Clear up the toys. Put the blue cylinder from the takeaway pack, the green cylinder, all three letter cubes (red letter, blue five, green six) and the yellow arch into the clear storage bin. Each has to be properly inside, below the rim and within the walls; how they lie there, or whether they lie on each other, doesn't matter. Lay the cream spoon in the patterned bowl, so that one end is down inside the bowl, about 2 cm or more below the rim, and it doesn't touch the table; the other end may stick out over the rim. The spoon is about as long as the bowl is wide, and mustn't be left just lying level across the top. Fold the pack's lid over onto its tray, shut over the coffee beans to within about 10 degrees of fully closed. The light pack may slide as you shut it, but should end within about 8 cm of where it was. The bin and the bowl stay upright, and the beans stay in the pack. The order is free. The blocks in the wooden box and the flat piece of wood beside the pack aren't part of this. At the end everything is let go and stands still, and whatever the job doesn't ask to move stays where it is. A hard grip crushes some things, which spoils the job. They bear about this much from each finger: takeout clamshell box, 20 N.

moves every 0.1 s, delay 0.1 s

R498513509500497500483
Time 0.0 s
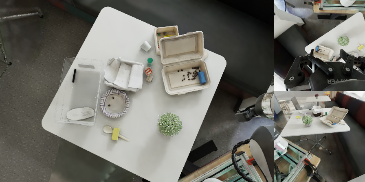C579 R594703276505600508413508452088e607646153

R496526518500494500483
R494545531499488500486
R492558540499485500500
R492567547498482500500
R492570549498481499500
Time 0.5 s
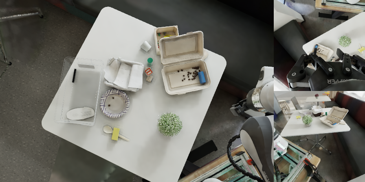C579 R591715284504600508418507443070e606643160

R493571550498479499500
R492571551498478499500
R492571550498477500500
R491571550498476500500
R492570551498475500500
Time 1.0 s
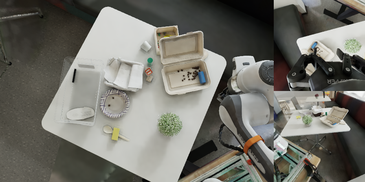C579 R588742300502600506436506423070e600639183

R492570553498473500500
R493570554498471499500
R494572554499469498500
R495569551499467498500
R496565546499466498500
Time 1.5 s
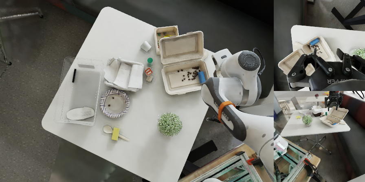C579 R584769315500600503467503406070e587642210

R496557539498467499500
R497550533498468500500
R499540526499470501500
R500534521499471501500
R500520516500480502500
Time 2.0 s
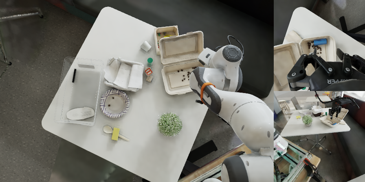C579 R583790324502600499508499400070e578653230

R499509512501489502500
R498501510502495502500
R498498509502498502500
R498497507502499502500
R498498506
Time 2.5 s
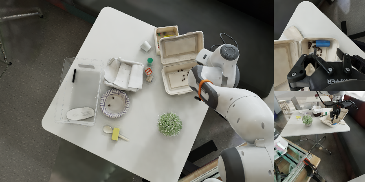C579 R583794326502600498520498402070e578656234

R499498505
R499499503
hold
hold
hold
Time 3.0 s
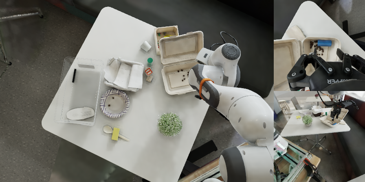C579 R583793328500600500521500402070e578656234

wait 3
R501507500
R501515500
R501523500
R501529500
R501530500
R501528501
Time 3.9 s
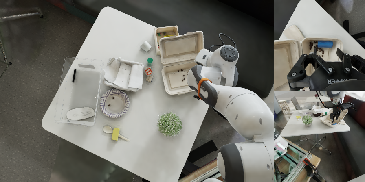C579 R582799327500600500521500402070e578658237

R501523502
R501519503
R501516503
R501514503
R500509503
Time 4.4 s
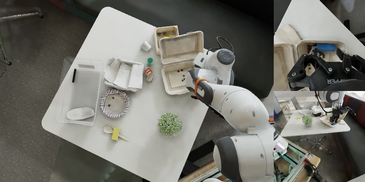C579 R583807327500600500521500402070e577662241

R500506503
R500503503
R500501502
R500501502
hold
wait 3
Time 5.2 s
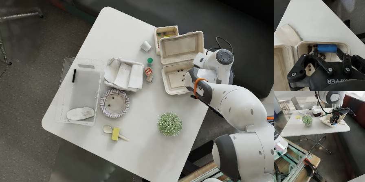C579 R583808328500600500521500402070e577663242

hold
hold
hold
hold
R500500499500500500460
R500500499500500500460
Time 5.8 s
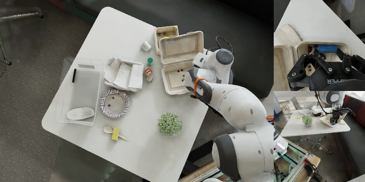C579 R583809328500600500521500402069e577664242

R500500499500500500460
R500500499500500500460
R500500499500500500460
R500500499500500500460
R500488499
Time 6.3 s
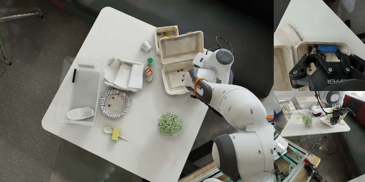C579 R583809328500600500521500402060e577663242

R499475499500501500490
R489466498500503501490
R479460496500505501490
R461457492499506501490
R446457488499507500490
R434459485498506500490
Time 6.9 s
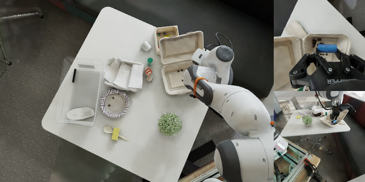C579 R575799330497600502518503402060e576660238

R429461483498506499490
R428463483498506499490
R428464485498506498490
R428465487498506498490
R428466489499505498490
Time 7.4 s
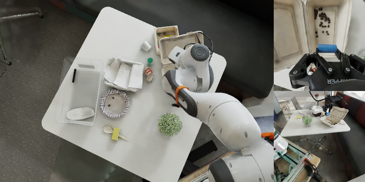C579 R546787327495600503512503401060e570655230

R428468491499505498490
R428469491499505498490
R428470492499505497490
R428471494499505497490
R427474495499505496490
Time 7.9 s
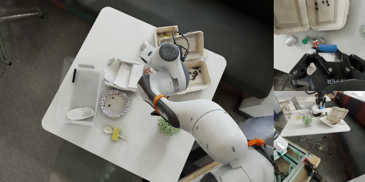C579 R515776323493600503508504400060e563655226

R427477498499505496490
R426480499499505496490
R426481501500505496490
R425483502500505495490
R424484502500505495490
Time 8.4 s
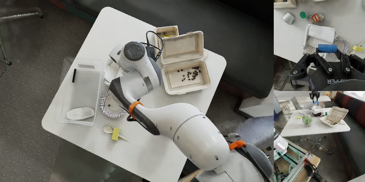C579 R485766320491600502505503400060e554659226

R422492503501506495490
R421499504501507496490
R426514505501507496490
R432526505502508496490
R444543506502508496490
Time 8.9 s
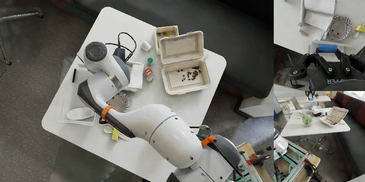C579 R455763317490599502500502400060e542672230

R453555506502508496490
R467562506502507496490
R477564506503506496490
R486559506503505497490
R490552506504504498490
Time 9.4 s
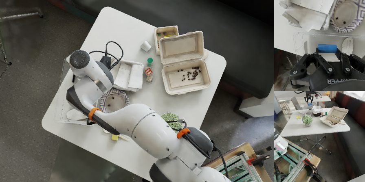C579 R441784317491600501493501400060e532692234

R492543505504503498490
R494536503503503498490
R494529503503502498490
R495526503503502498490
R495523503503502498490
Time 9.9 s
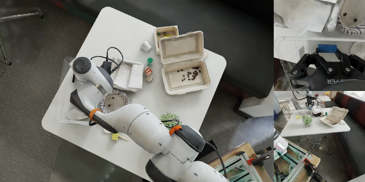C579 R440801318492600502491501400060e530703236

R496521503503502498490
R496514503503502499490
R497507503503502499490
R497502502503501499490
R497499501502501498490
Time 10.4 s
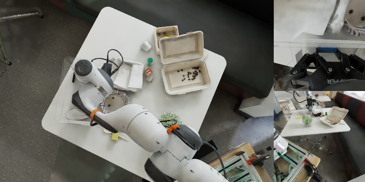C579 R440808318492600503491502400060e529708237

R497499500502501498490
R498499500502501498490
R500500499502501498490
hold
hold
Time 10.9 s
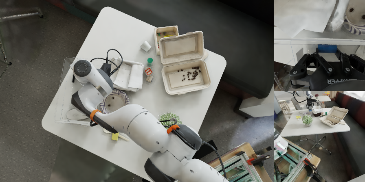C579 R439807319492600504490503401060e529708237

hold
hold
hold
hold
R502500501
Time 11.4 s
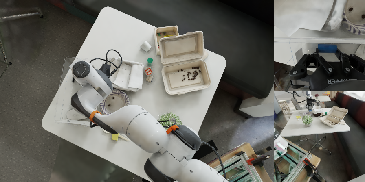C579 R439807318492600505490504401060e529708236

R502500501
R502500501500500499514
R502500501500500499513
R501499500500500499513
R500499500500500499507
R501485498
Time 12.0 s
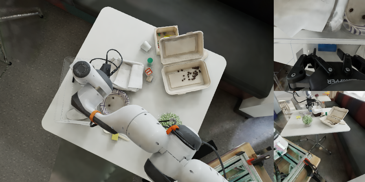C579 R439807319493600505490505401073e529708236

R502471497
R505448496499498500500
R509430494498495501500
R518420493497492501500
R526418491496489501500
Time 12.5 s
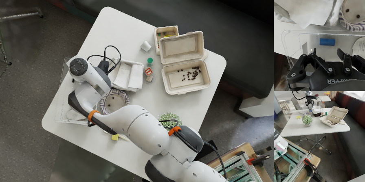C579 R438794320491599507491506401073e530702236

R536431491496488501500
R541444490495487502500
R546466490495486502500
R549482491495486503500
R557497493495487503500
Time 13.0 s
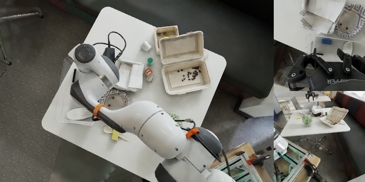C579 R449772323490599505503505400073e538683234

R562506497496487504500
R568510500496487505500
R572511501496487507500
R574510502497488507500
R575509502497488507500
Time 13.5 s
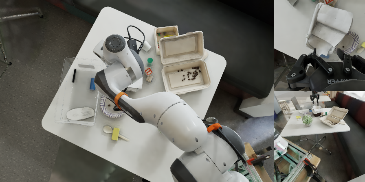C579 R475776328490600500517501401073e549673237

R573509501498489507500
R570510501498489507500
R561512500499489507500
R554514500499489507500
R541516499500489507500
